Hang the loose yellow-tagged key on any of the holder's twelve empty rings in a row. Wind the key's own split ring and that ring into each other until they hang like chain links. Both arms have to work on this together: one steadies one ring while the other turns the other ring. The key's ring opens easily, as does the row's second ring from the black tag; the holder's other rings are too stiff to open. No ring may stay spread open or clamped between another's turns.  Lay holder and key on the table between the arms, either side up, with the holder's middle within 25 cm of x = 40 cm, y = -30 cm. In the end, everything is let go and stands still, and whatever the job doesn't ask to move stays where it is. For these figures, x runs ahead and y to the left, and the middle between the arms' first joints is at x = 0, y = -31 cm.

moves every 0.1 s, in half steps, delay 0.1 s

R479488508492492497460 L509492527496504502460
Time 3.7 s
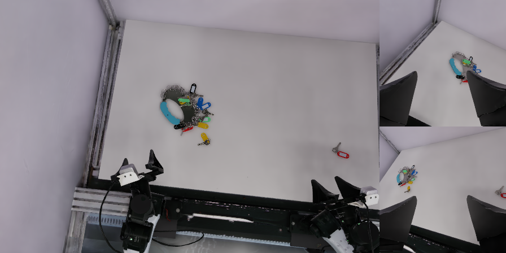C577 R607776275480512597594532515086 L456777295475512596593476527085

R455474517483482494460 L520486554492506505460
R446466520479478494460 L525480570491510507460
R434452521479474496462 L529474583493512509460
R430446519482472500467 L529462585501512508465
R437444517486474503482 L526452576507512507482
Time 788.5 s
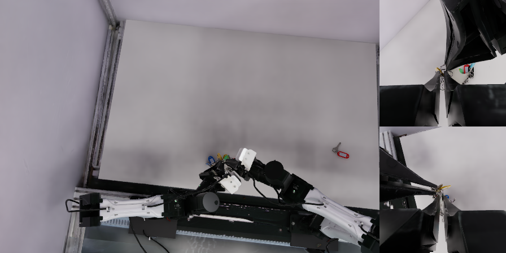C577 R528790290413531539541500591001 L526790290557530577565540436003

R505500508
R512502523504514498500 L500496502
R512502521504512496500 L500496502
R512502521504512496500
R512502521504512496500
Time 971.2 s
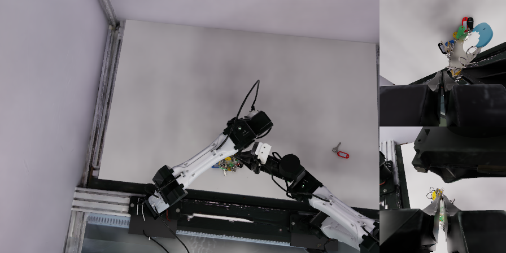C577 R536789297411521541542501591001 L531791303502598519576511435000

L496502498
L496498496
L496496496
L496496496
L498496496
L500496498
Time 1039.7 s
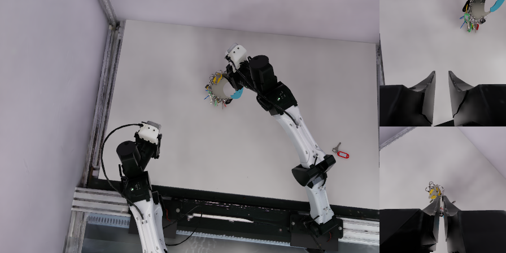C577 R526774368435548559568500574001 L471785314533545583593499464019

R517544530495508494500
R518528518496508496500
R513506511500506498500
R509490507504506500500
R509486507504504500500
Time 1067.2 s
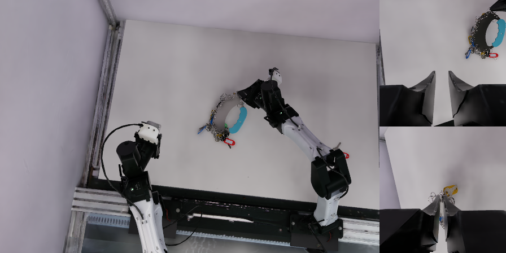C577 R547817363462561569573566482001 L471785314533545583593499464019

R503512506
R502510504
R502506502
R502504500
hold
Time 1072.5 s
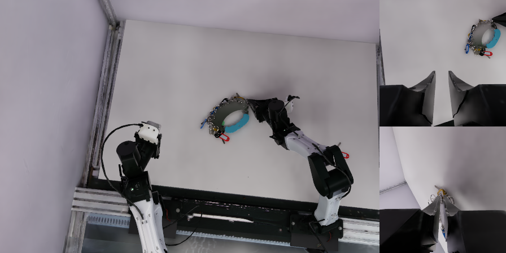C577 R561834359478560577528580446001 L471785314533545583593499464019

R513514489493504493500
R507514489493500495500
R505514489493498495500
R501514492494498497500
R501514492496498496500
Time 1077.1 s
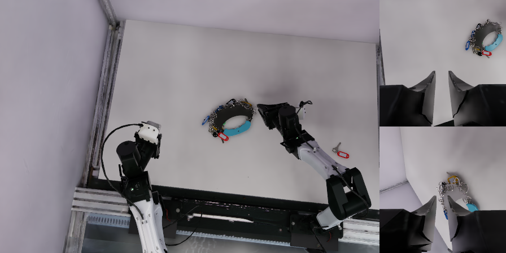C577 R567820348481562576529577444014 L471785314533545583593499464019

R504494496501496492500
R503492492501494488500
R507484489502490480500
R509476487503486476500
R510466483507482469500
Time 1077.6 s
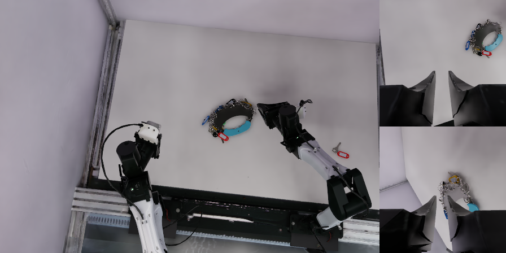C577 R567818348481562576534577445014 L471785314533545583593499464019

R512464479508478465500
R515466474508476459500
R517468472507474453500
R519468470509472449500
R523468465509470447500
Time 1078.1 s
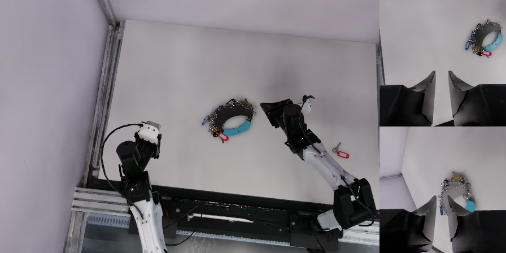C577 R570809346483559579553573456014 L471785314533545583593499464019

R524468459508468445500
R524468457508466443500
R527468455510466441500
R529470453510466439500
R533474450510466439500
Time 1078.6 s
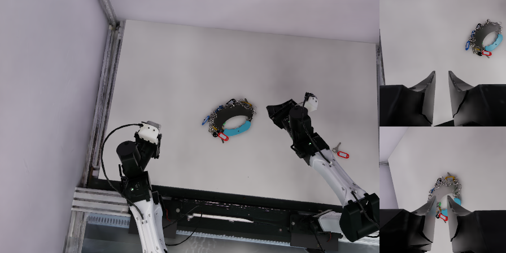C577 R573801342485557581575560472014 L471785314533545583593499464019

R535480448508466439500
R537486448508466439500
R539494446506466439500
R539504446504468441500
R538514444502470443500
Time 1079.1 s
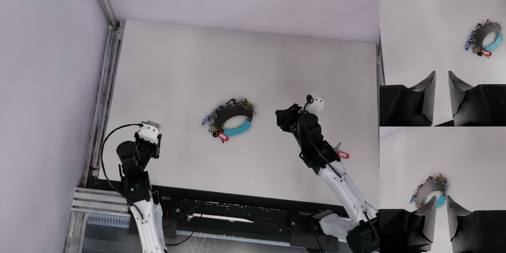C577 R580789335485551585593536494014 L471785314533545583593499464019

R538526444498472446500
R535530448497474450500
R528534459494480458500
R524536463494484464500
R521540468493486469500
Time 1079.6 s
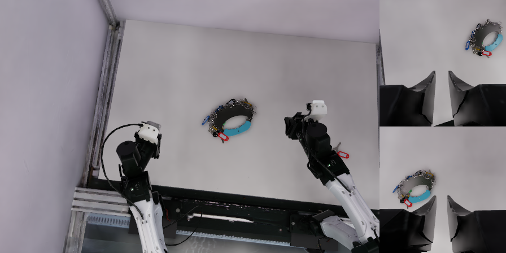C577 R584786329485549586598517507014 L471785314533545583593499464019

R521540468493488471500
R517536474492490477500
R516534476492490477500
R515536474492490479500
R513538474492490479500
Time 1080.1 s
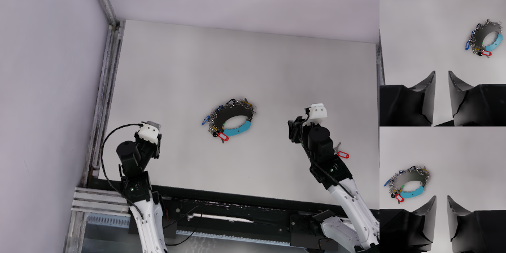C577 R587785326485549586599507513014 L471785314533545583593499464019

R512538477492492481500
R510536479492492483500
R508540483490494485500
R506542483491496487500
R505542485489496489500
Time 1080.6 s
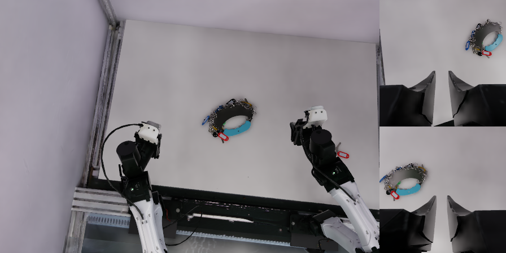C577 R588784324485549586599502516014 L471785314533545583593499464019

R505540485489496489500
R505538487491498491500
R503538488491496491500
R503534490491498493500
R503522494493498495500
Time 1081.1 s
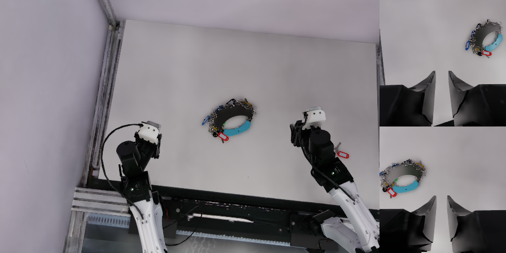C577 R589788323486552584599499517014 L471785314533545583593499464019

R502508498
R500506500
R500504500
hold
hold
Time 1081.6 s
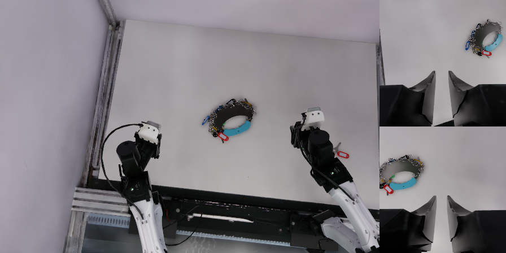C577 R589789322486553584599498517014 L471785314533545583593499464019

hold
R498504500
hold
hold
hold
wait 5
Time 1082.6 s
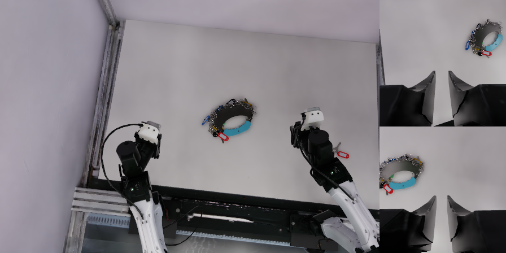C577 R589790322487553584599498517014 L471785314533545583593499464019

hold
hold
hold
hold
hold
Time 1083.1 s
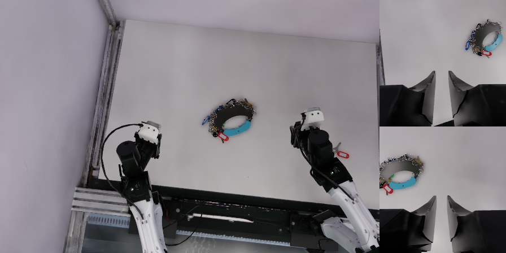C577 R589790322486553584599498517014 L471785314533545583593499464019

hold
hold
hold
hold
hold
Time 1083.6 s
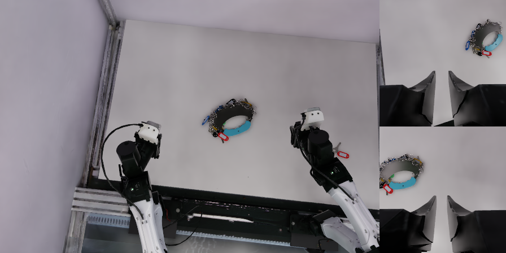C577 R589790322486553584599498517014 L471785314533545583593499464019

done
